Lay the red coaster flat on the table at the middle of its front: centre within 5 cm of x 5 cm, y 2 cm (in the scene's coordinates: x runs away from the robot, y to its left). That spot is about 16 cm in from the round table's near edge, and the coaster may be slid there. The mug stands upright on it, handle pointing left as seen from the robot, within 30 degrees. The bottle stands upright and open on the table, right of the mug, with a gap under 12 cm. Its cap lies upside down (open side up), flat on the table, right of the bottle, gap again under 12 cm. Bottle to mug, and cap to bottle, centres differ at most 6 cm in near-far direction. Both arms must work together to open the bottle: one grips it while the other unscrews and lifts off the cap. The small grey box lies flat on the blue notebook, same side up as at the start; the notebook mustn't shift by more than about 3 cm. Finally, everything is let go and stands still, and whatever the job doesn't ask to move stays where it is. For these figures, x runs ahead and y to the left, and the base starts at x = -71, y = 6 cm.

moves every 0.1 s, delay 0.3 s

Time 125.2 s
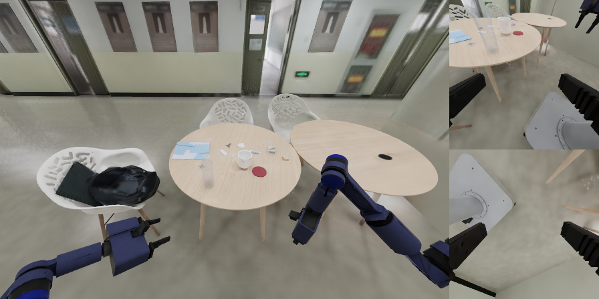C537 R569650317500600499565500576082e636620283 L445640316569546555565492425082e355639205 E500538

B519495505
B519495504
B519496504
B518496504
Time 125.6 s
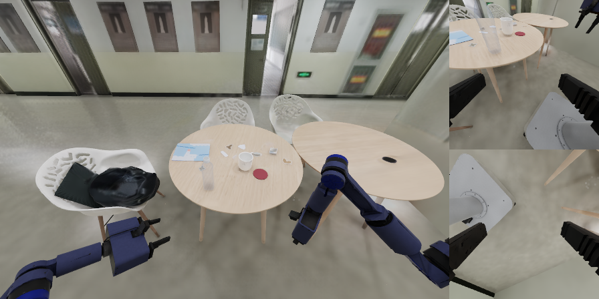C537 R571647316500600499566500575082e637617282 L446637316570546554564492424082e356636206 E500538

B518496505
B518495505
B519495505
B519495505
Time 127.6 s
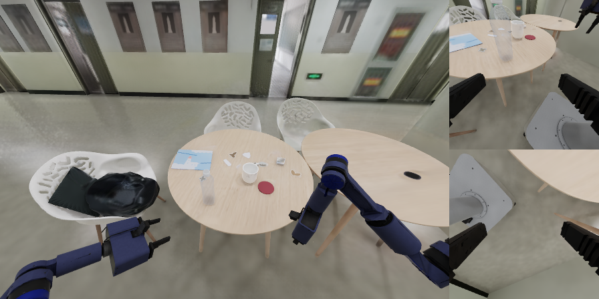C537 R570649316500600499566500576082e637619282 L445639316570546555565492424082e355638205 E500538

B519495504
B519495505
B519495505
B519495505
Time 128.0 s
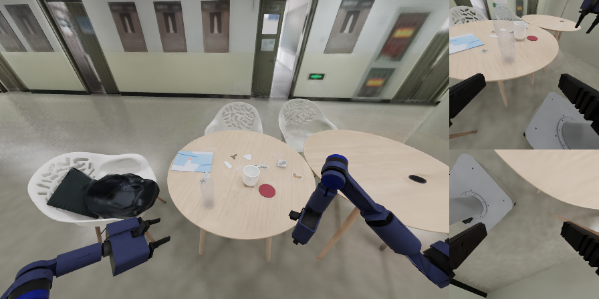C537 R570649316500600499566500575082e637619282 L446639318570546554564492424082e354638208 E500538

B519495505
B518495505
B518495505
B518495504
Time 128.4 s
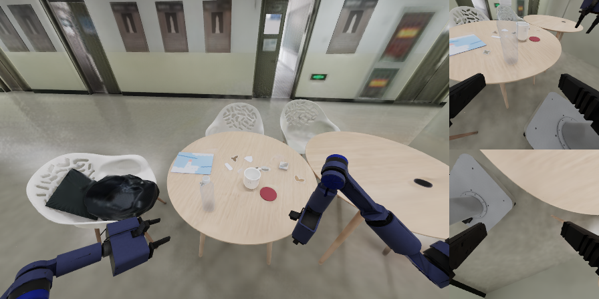C538 R569655321500600499565500576082e636625287 L445645320569546555565492425082e355644208 E500538

B519495504
B519495504
B519495505
B519495505
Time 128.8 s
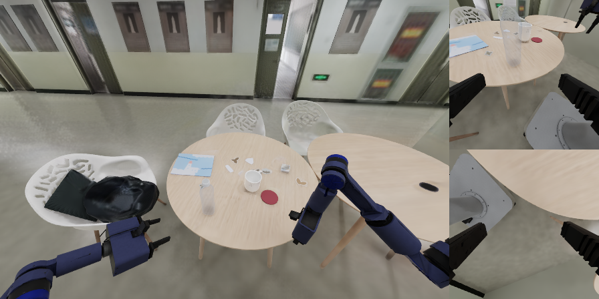C537 R571648319500600499564500577082e638618286 L447638316569546556566492425082e358637204 E500538

B519495505
B519496505
B519496505
B518495504
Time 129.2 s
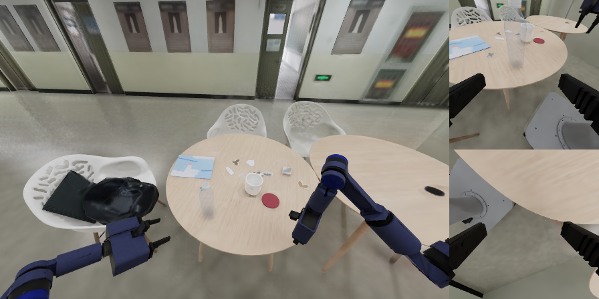C538 R569654313500600499565500576082e636624279 L444644312569546555565492425082e355644201 E500538

B518495504
B518495505
B519495505
B519495505
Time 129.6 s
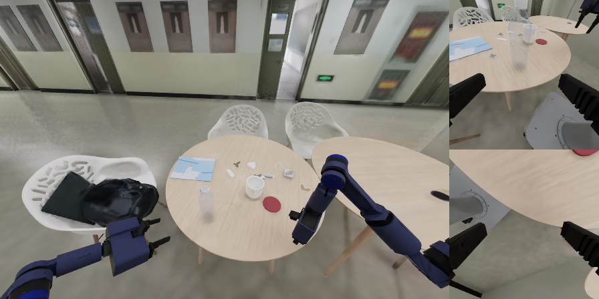C537 R570650317500600499566500575083e637620283 L446640317570546555565492424082e355639206 E500538

B519495505
B519495504
B519495504
B519495504
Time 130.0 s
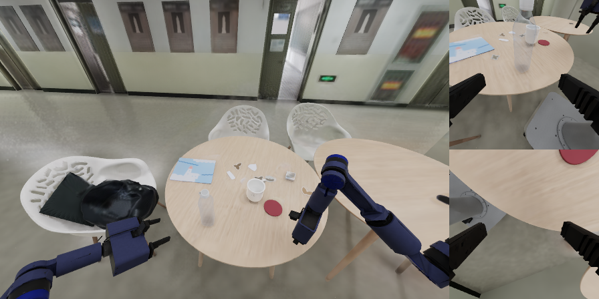C538 R570650316500600499565500576083e637620282 L445641315569546555565492425082e356640203 E500538

B519495505
B519495505
B518495505
B518495505
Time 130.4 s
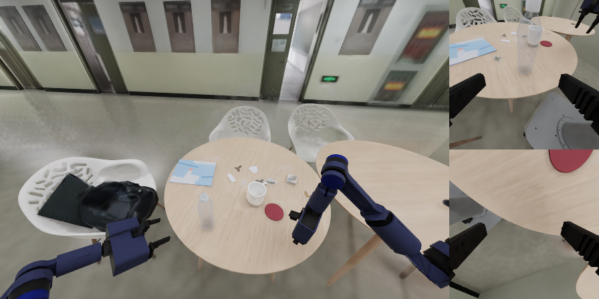C538 R570646316500600499565500576083e637616282 L446637315569546555565492425082e356636203 E500538

B518495505
B519495505
B519495504
B519495504
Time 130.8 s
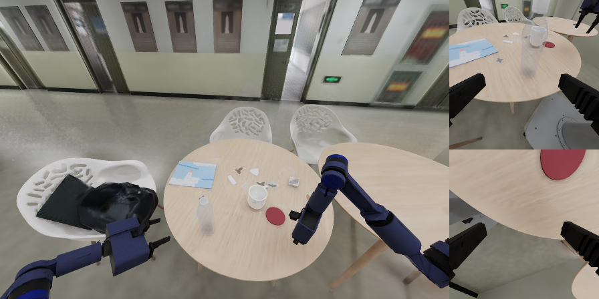C538 R571649316500600499564500577083e638619284 L447639314569546556566492425082e358639202 E500538

B519495505
B519496505
B519496505
B519495505
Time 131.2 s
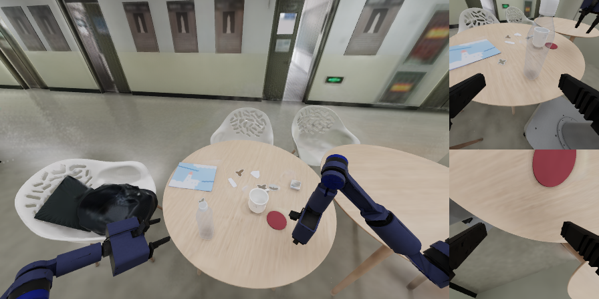C536 R572642320500600499566500575083e638612285 L447632320570546554564492424082e356631210 E500538

B518495505
B518495504
B518495504
B518495505
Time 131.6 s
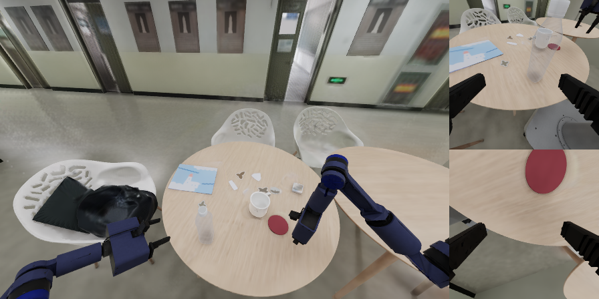C538 R570652316500600499565500576083e636622282 L445642316570546555565492424082e355641205 E500538

B519495505
B519495505
B519495505
B519495504
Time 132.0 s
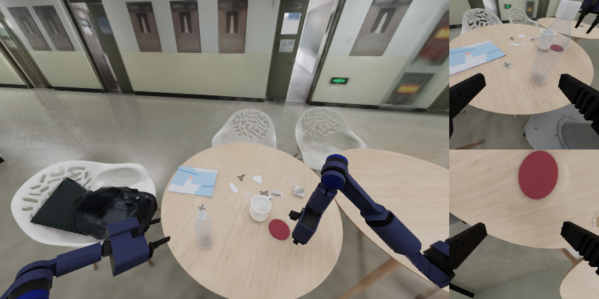C538 R576651316500600499565500576083e643621283 L452641315569546555565492425082e362640203 E500538

B519495504
B518495504
B518495505
B518495505
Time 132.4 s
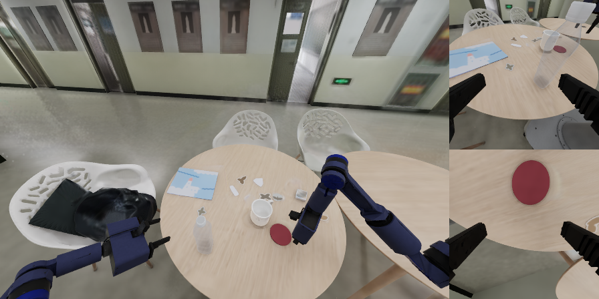C538 R571651316500600499565500576083e638621283 L446641316569546555565492424082e356640205 E500538

B519495505
B519495505
B519495505
B519495505
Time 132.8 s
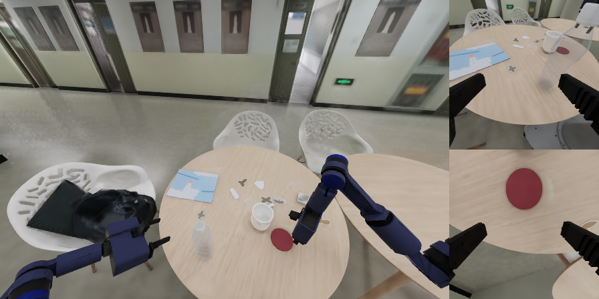C538 R574649315500600499565500576083e640619281 L449639314570546555565492424082e359638204 E500538

B514496503
B509497502
hold
hold
